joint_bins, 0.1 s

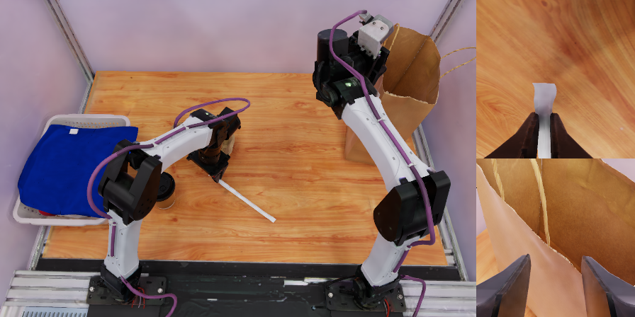R joints 21 103 103 -21 73 18, 466 -301 362, 60 -79 -10, -80 -60 3, 39. L joints -34 116 90 -63 -10 -86, 316 92 51, 10 15 -98, 80 -61 -1, 8. Camera -162 11 959, 51 2 -86, 2 -100 0

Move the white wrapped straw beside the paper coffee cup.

128 128 128 128 128 128 120 128 125 126 129 128 141 2
